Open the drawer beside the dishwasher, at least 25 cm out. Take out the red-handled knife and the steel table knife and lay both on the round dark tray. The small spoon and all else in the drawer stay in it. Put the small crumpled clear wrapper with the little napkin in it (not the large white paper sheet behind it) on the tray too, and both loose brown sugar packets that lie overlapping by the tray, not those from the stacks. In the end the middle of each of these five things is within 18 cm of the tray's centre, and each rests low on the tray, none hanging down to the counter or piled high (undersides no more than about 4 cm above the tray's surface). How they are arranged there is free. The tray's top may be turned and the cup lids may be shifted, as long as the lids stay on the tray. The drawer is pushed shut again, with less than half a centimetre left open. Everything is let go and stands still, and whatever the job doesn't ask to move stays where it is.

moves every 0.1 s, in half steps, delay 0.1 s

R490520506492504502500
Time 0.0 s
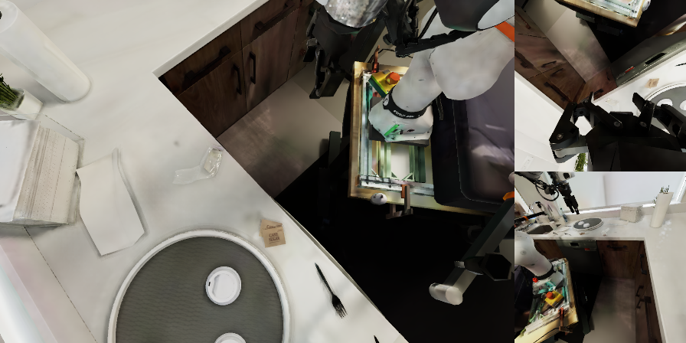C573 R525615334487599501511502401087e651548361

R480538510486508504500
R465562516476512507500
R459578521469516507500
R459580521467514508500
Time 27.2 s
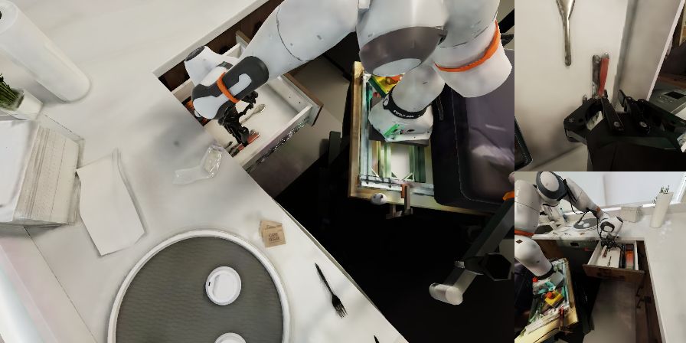C573 R484713342529591469568458440040e554575341

R517460527532492541522
R518460529531492540528
R518460529528492539519
R519464524524494532523
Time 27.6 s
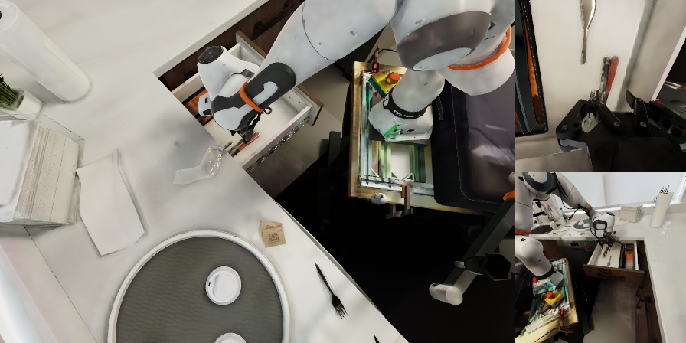C573 R481709345510599486578483439068e562567337

R521468520519496528518
R521472515514498519511
R522476513508502514500
R520480509505504509500
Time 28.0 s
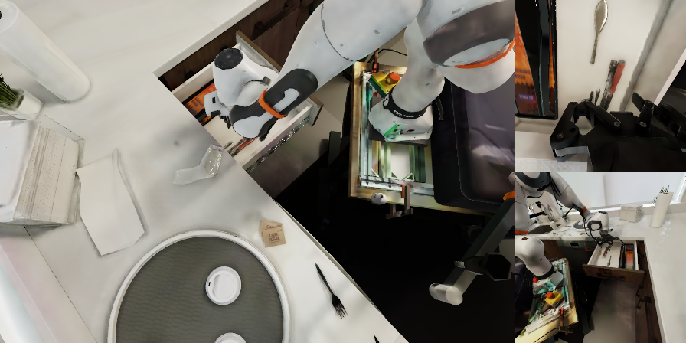C573 R481707347500600494581496441086e567564336

R519484507503504505500
R516484504502504503500
R517486501
R517486501
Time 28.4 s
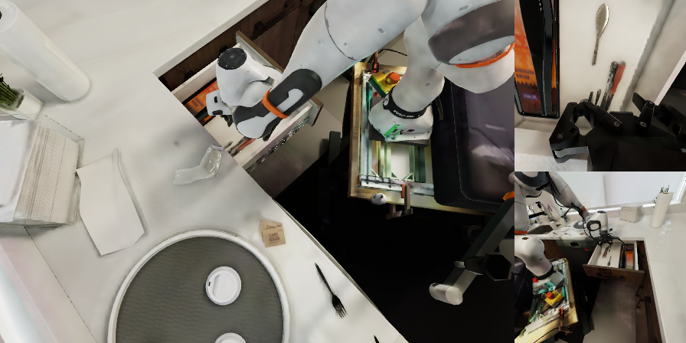C573 R482707348499600496581498441087e568563336

R516488500
R512490500
R507494500
hold
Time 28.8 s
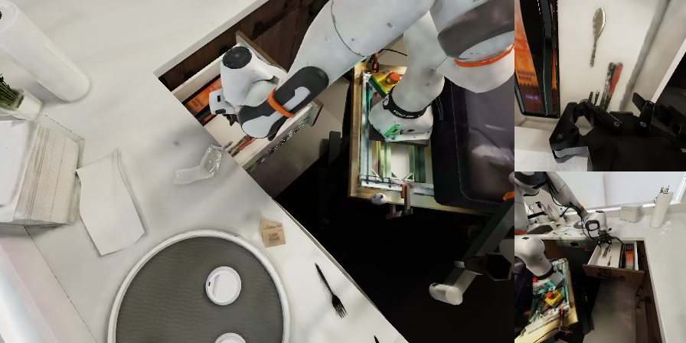C573 R484705348498600496580500440087e570561336

hold
R497502502
R496502500
R496502500
R496502500
R496502500
R496502500
R496502500
R496502500
R496516500501506502500
R495530503501514502500
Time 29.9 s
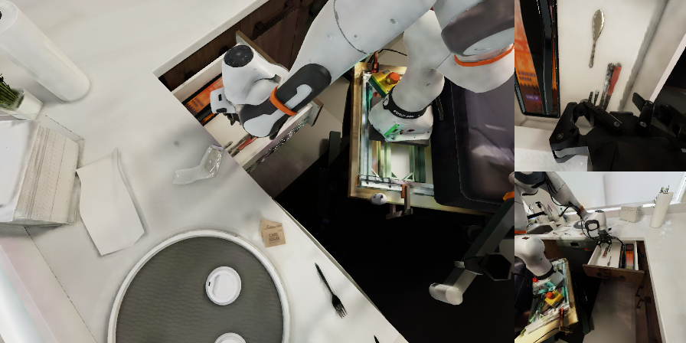C573 R484705348497600496580500439087e570561337

R497552502500524500500
R497572499498532501500
R496584498498524501500
R495584499498516501500
